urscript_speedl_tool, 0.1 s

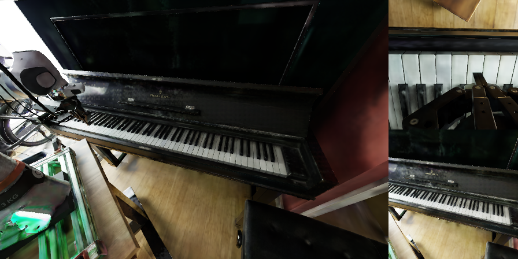R -604 429 512, -1 100 3, -96 -2 27, 0. Camera 473, -4 71 71, 100 5 0

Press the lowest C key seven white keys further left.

speedl(in_tool([0.001, 0.039, 0.059, 0.00, -0.02, -0.02]), a=5)
rq_move(254)
